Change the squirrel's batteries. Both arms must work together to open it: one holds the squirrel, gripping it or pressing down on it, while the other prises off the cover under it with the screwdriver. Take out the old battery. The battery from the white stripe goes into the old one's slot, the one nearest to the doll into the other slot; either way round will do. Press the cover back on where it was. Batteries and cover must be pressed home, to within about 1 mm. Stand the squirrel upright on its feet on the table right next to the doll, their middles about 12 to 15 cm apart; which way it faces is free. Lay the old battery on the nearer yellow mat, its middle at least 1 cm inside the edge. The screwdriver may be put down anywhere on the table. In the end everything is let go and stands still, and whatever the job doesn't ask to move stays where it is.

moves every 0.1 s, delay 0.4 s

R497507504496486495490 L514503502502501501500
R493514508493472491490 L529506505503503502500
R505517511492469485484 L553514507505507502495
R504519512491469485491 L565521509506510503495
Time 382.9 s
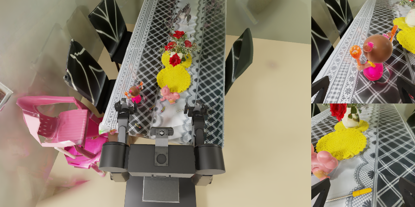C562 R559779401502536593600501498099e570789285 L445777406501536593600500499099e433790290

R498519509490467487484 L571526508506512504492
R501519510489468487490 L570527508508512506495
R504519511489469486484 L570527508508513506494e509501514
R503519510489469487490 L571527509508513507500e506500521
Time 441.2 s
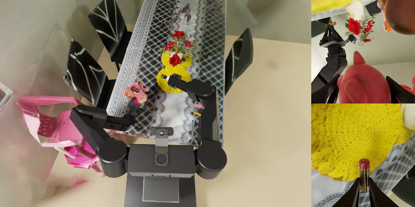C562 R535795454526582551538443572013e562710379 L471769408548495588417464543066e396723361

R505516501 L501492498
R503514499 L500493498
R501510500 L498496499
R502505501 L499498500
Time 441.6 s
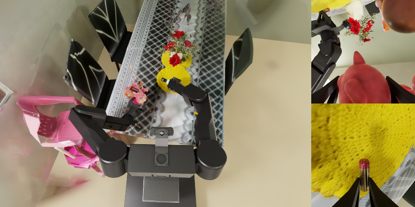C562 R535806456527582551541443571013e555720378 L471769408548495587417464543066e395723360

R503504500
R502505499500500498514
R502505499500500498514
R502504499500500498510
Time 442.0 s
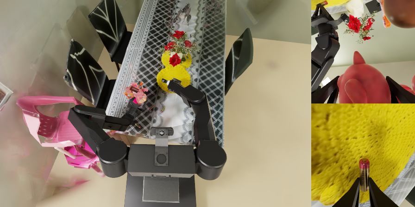C562 R535809456527582551542443571013e553723378 L471767407549494587417464544066e394722360

R501504499
R500503499
hold
hold
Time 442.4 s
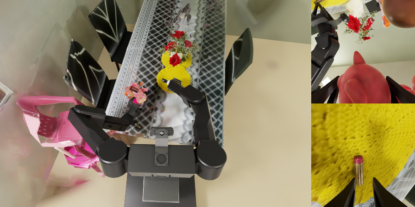C562 R536809457528582551541442570025e553723377 L471767408549494587417464544066e394722360

hold
hold
hold
hold
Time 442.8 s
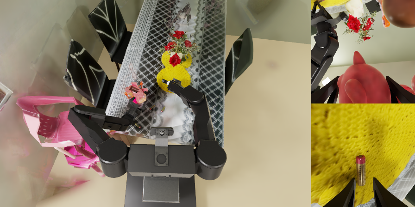C562 R536810456528582551541442571025e553723377 L471767408549494587417464544066e394722360

R500487500
R500475500
R489467489496488500505
R484462480492480500505
R478473467488472499509
R473488458486467498506e526478500
R474496457485466497509e517485499
R475497459484469499506
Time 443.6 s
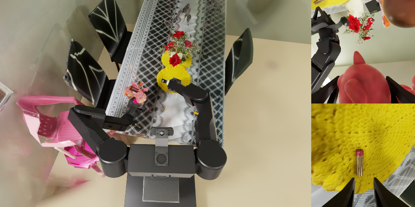C562 R535803453526583549534445576028e558718378 L471767408549494587417464544066e394722360

R478491466487470498509
R480486471488469497507
R478489468487468497506e491487502
R474493463487468497500e488493501
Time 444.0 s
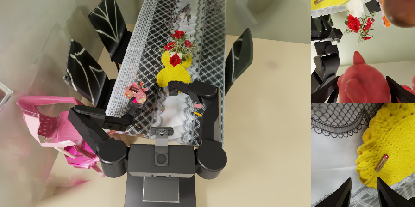C562 R526801438510592538493463593038e566708379 L471767408549494587417464544066e394722360

R469494459486470499500
R468496456486468498500
R472502464489473498500
R481511472492480498500e484510500
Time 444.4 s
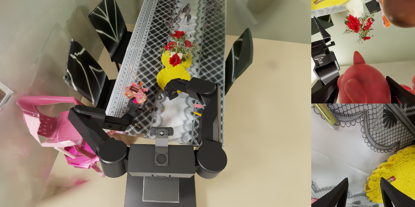C562 R521798426503598521451483585047e562703379 L471767408549494587417464544066e394722360

R493517483496489498500e495519499
R492519486496498502500
R496513494
R497506502
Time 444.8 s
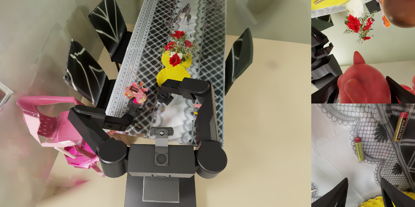C562 R510800413501600505421498561047e555702380 L471767408549494587417464544066e394722360

R498502504
R499500502e504505500
Re505505500
R496499498499501502500
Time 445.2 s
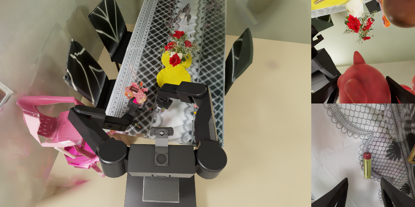C562 R509807408502600500418501557047e553708380 L471767408549494587417464544066e394722360

R499497501
R499496502
R499496502
R500498501
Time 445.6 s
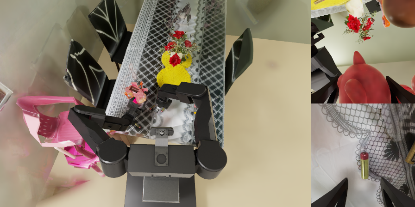C562 R508808408502600501417501556047e552709380 L471767408549494587417464544066e394722360

R502499501
hold
hold
hold
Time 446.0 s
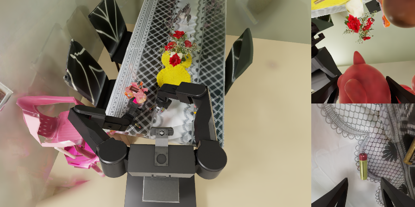C562 R508807408501600501417500556047e553709380 L471767408549494587417464544066e394722360

hold
hold
R499505499500499501500
R498510498500498501500
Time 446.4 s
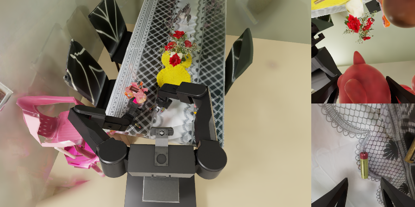C562 R508807409501600501418500557047e553709380 L471767408549494587417464544066e394722360

R500514498500498500500
R500517496499498499500
R502517497
R500515499e496515498
R499513499e498515498
R496514496
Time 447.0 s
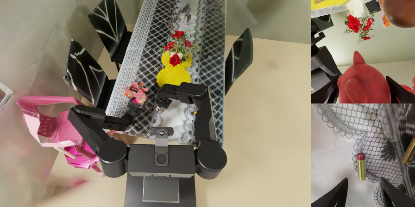C562 R508809409499600501417498555047e553710380 L471767408549494587417464544066e394722360

R498512498
R499511501
R498508500
R497506498
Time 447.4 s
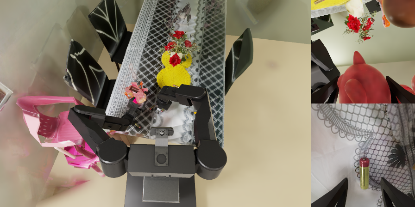C562 R508814408500600501416500554047e552714379 L471767408549494587417464544066e394722360

R498504499500499499495
R499504499500499499495
R499504499501499499490
R500504499501499499490
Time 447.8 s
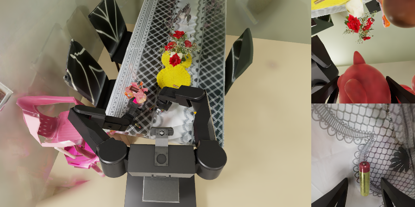C562 R508816409499600500417499555047e552716379 L471767408549494587417464544066e394722360

R499504498500499499490
R499503498500499499490
R499503499500500500490
R500503499500500500490
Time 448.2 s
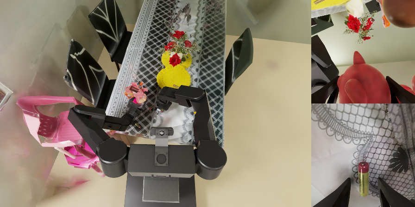C562 R508816409500600500416499555036e551716379 L471767408549494587417464544066e394722360

R500502499500500500490
R500502498500500500490
R500502498499500500493
R499502498499500500493
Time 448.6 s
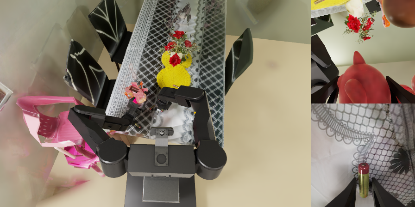C562 R508816409500600501416500554021e551716379 L471767408549494587417464544066e394722360

R500503499500500500495
R500503498500500500495
R500502498500500500505
R500502497
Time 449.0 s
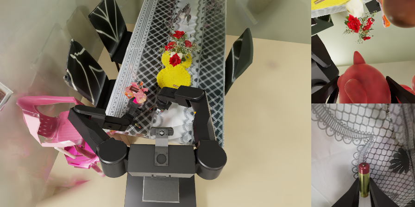C562 R508816409500600501416500555013e551716379 L471767408549494587417464544066e394722360

R500503497
R500503497
R500503497
R500502497
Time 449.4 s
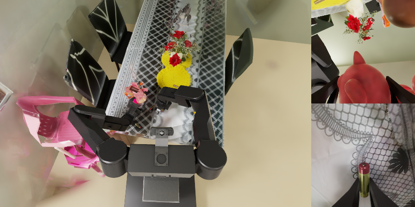C562 R508816409500600501416500555013e551716379 L471767408549494587417464544066e394722360

R500502497
R500503497
R500496497
R501491497
R500482497
R499475497
R506456501
R513442500
R523433498501503502500
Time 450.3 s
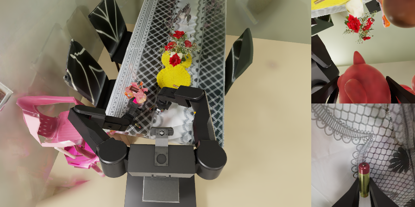C562 R508816408501600501416501555013e551715379 L471767408549494587417464544066e394722360

R527431494501507502500
R528432493501518503500 L513503499
R530432494503528502500 L527506498
R532436501505532500500 L551513503
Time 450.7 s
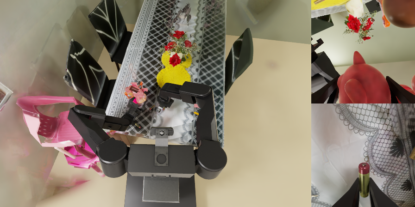C562 R513801407503600500418502557013e560707379 L471767408549494587417464544066e394722360

R535440498504533498500 L561520510
R529446496502534498500 L561522520
R525448495501533498500e532466478 L557520526
R510449508502533499500e518473484 L555520528501499501490
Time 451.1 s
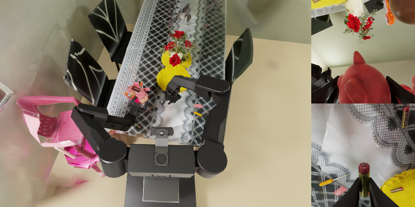C562 R523777404500600501442499581013e578692375 L477767408548493587417464543066e400724363

R495450517503534502500 L556520528
R474463532504533500500 L550519527
R459477543504532500500 L545518526
R460500539503524501500 L532515522
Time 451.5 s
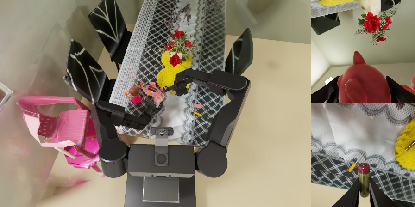C562 R534756405505600502493498600013e587674369 L502774412551494585419465546066e422733372

R470514529502517502500 L521513519500497501490
R490519515500510502500 L507508512
R498515507500503501500 L499505508
R500508502 L497504504
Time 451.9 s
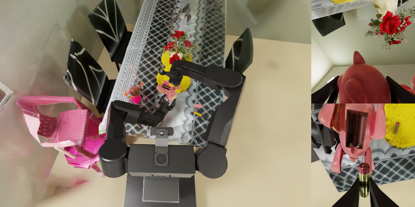C562 R525746418508600503539494592013e580670370 L524780419553493585420464547066e441738375

R501506502 L497504504
R500503501 L498504504
L498504503
R500498501 L499503502
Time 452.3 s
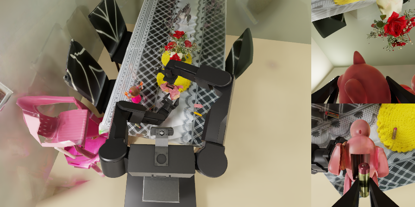C562 R520753423506600503549494587013e572675374 L528781422553493585420464547066e447739375

R500498501
R500498501
R500498501
R500498501
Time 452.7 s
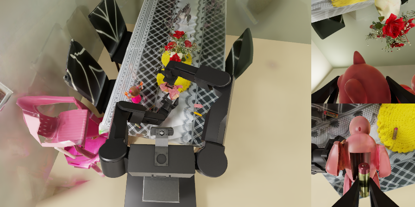C562 R520754423506600503550494587013e572676374 L527782423551494586419464546066e447739375

R500498501
hold
R500500501500500501500
R499501502500499502500
R500502503
R500503503500500503500
R500506501
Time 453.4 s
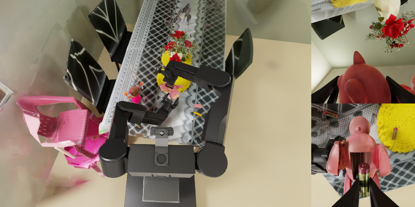C562 R520754423506600503550494587013e572676374 L527782423551494586419464546066e447740374

R501509500
R501506500
R501503500
hold
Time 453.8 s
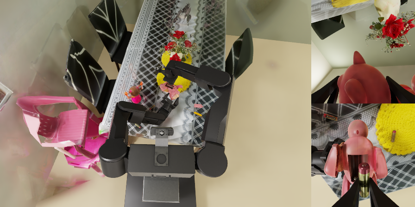C562 R519755424504600504549494587013e572676374 L527782423551494586419464546066e447740374

hold
R501504500
R501506499500499501500
R501508499
